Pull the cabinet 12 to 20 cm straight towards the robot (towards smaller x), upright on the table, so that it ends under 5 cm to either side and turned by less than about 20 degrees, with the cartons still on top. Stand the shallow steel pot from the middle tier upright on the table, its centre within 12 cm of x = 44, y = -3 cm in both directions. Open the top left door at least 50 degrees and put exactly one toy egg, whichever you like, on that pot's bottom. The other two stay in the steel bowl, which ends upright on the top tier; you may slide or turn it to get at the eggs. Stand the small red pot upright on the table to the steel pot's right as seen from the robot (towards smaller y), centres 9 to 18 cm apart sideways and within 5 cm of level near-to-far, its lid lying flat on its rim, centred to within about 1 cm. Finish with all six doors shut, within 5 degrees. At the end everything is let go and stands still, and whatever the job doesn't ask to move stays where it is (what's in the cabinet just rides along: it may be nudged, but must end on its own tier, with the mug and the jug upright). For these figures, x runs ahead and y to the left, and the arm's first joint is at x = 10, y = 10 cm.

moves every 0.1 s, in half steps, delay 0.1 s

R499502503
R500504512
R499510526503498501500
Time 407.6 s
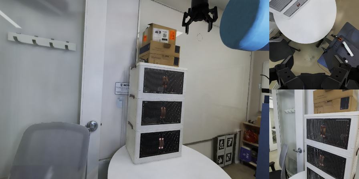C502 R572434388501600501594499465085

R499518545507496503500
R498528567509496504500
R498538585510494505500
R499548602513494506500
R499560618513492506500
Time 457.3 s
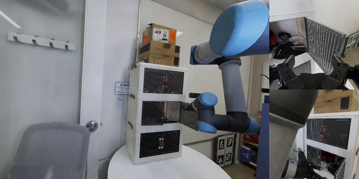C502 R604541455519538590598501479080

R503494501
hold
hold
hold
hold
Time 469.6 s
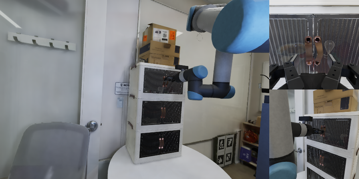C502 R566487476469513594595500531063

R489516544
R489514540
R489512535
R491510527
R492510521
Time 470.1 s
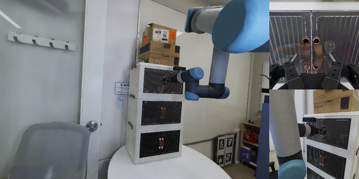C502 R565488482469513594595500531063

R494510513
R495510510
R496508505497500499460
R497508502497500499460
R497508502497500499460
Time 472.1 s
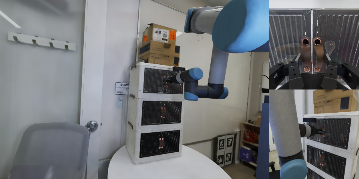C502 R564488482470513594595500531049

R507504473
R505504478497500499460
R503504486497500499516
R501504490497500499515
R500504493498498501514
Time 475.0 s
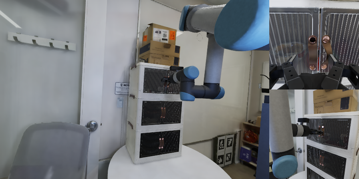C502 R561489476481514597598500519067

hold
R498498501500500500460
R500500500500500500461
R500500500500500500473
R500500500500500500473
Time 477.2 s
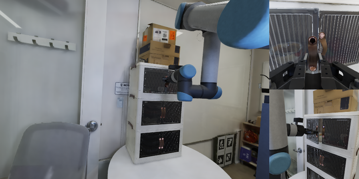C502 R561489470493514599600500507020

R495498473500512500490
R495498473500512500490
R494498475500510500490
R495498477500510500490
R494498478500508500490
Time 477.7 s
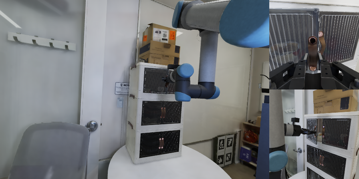C502 R561489466500514599600500500020

R495498480500508500490
R494498483500508500490
R494498483500506500490
R495498484
R494498487500504500490
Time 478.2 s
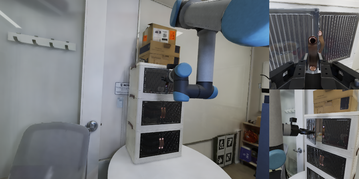C502 R561489463504514599600500496020

R495498489
R495498489500504500490
R495498489
R495498489500504500490
R495498489
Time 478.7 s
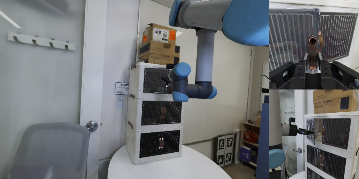C502 R560489462506514599600500494020

R497498490500504500490
R495496491
R495496491500504500490
R495498491
R497498490500504500490
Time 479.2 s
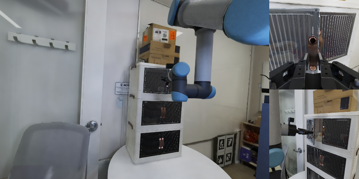C502 R560489460508514599600500492020

R497498490
R495496491
R496496493
R497496495
R498496497
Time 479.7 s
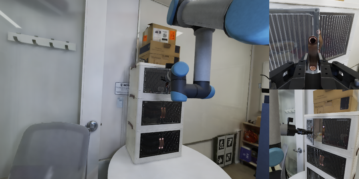C502 R560489459510514598599500490020

R496496498
R497496499
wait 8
R497498499503500501528
R497498499503500501528
R497496499503500501528
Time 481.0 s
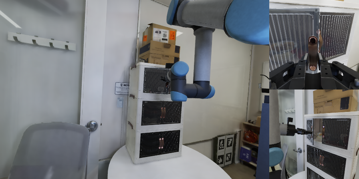C502 R560489459510515598599500490020

R498496501503500501528
R498498501500500500524
R501500502500500500508
hold
hold
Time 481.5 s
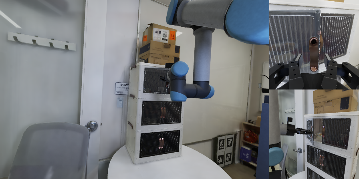C502 R559488459510514599599500490048

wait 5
R502502487500494500500
R500502477500488500500
R506500471500482500500
R512502469500476500500
R523502479500476500500
R530502491500476500500
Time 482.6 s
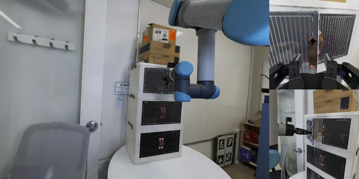C502 R560488457503514599600500496048

R536502501499478498500
R540504508499478498500
R542504512499480498500
R543504513500480500500
R543504513500480500500
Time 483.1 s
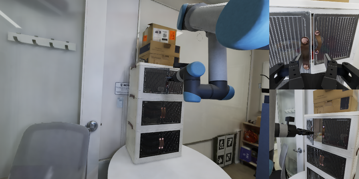C502 R565488457492514599600500508048

R543504513500480500500
R543502513500480500500
R543502513500480500500
R542504514497480499500
R540502516497478499500
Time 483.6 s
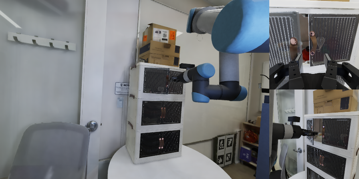C502 R572488460482513597598500519048

R531502523500478500500
R523500530500476500500
R508498537500478500500
R496498540500478500500
R487498541500480500500
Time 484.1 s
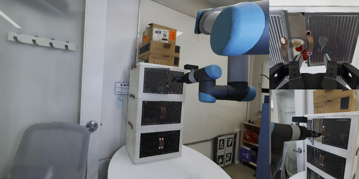C502 R576488463470514594595500530048

R481496542502482499500
R477496542502482499500
R475496543502482499500
R473496544502482499500
R472496543502482499500
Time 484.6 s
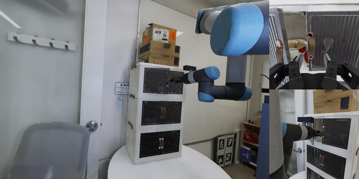C502 R574488470462514591592500539048

R473498528500484500500
R472498515500486500500
R475498494500490500500
R478498479500492500500
R479498466
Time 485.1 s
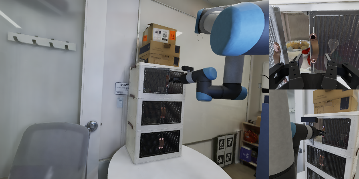C502 R571488473455514588589500545048

R480498456
R480498451
R479498450
R477498451
R477498451
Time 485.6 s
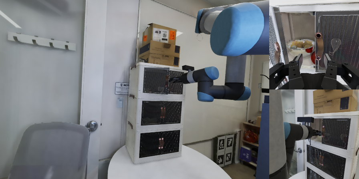C502 R569488468454514588588501547048

R475496452
R475496452
R474498453
R474498453
R472498454
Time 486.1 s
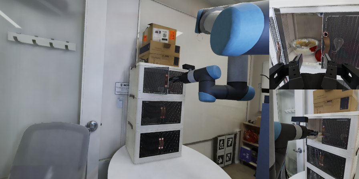C502 R566488461453514587588501547048

R470500455
R470502455
R469502456
R469504456
R468504459
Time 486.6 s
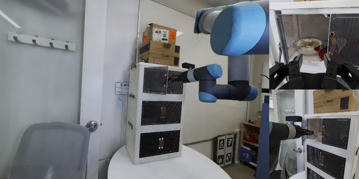C502 R562487454453514587588500547048

R466504460
R466504460
R464504461
R464504461
R463504462
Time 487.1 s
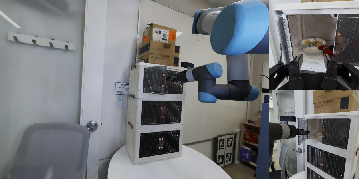C502 R558487449453514587588500547048

R461504463
R459504464
R459504467
R459504467
R457504468
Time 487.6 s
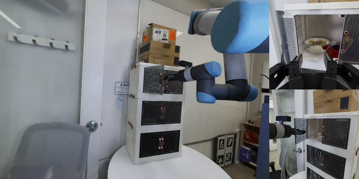C502 R552487444453514587588500547048

R456504470
R456504470
R455504471
R454504474
R452504475
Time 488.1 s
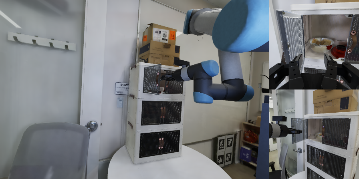C502 R546487440453514587588500547048

R453504477
R453502480
R451502481
R450502484
R451502485
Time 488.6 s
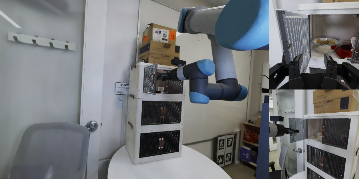C502 R539487437453514587588500547048

R462500491
R464500491
R465498493
R468498494
R466498495
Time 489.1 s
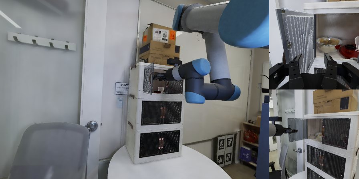C502 R534488435453514587588500547048

R467498496
R469498495
R475498497
R476498498
R477498497
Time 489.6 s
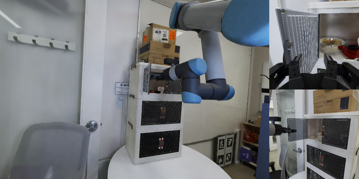C502 R529488435453514587588500547048

R477498497
R477498497
R483498499
R486498499
R487496498
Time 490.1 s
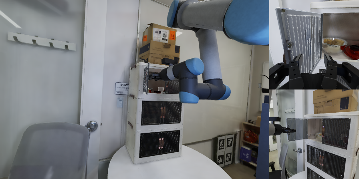C502 R526488434453514587588500547048

R495496499
R498496501
R504498502
R505498504
R508498505
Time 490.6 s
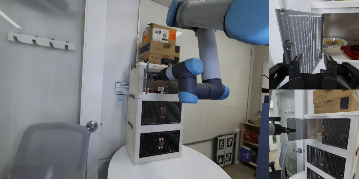C502 R526488435453514587588500547048

R508498505
R507498503
R507498503
R507498503
R507498503
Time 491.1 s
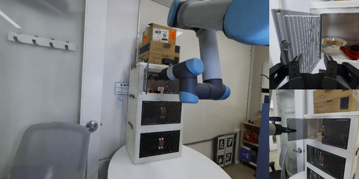C502 R527488435453514587588501547048

R507498503
R505498501
R505498501
R505498501
R507498503
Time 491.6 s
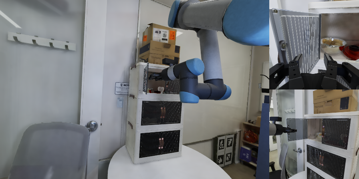C502 R528488436453514587588501547048

R505498501
hold
hold
hold
hold
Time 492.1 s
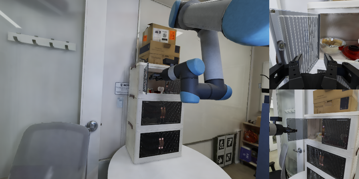C502 R529488436453514587588500547048

hold
R502500508502504499500
R511508533500510500500
R522516571500522500500
R536524614499534498500
R549530650497546499500
R559530677497556499500
R565524692497564499500
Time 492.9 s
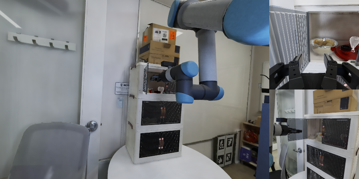C502 R533490448465514593593500536048

R566516694498570501500
R565504683500570500500
R558492664500568500500
R548484637500562500500
R538480608500552500500
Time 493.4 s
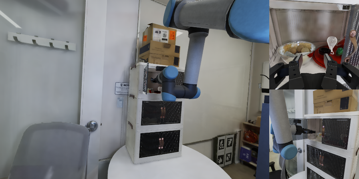C502 R543491477499514599600500501048

R525484576500540500500
R515490547500526500500
R507498526500514500500
R501502513500508500500
R499506505
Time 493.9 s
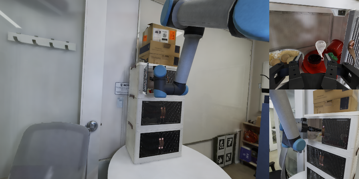C502 R548487488518514597598500482048

R497508502
R496508500
R497508499
R497506499
R497504499
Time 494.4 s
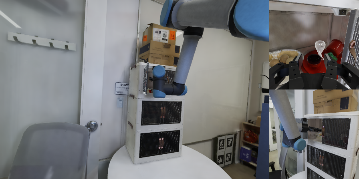C502 R547488488519514597598500481048

hold
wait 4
R506498510
R512498521
R517498532
R521500539
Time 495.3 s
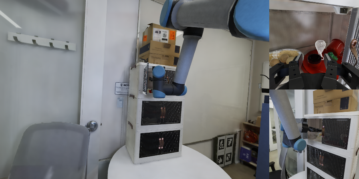C502 R547488489519514597598500481048

R523500542
R524500544
R526500527
R527502509
R527502491
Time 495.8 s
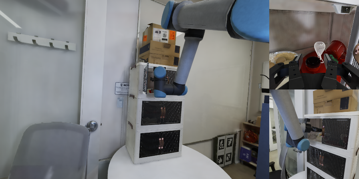C502 R550488495519514597598500481048

R527502474
R526500466
R527498460
R529496459
R529496459
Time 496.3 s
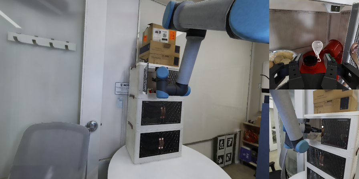C502 R553489491519514597598500481048

R531496458
R531496458
R531494458
R531494458
R532492460
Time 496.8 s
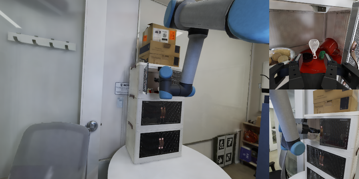C502 R557489485519514597598500481048

R532492460
R532492460
R533490461
R533490461
R534490463
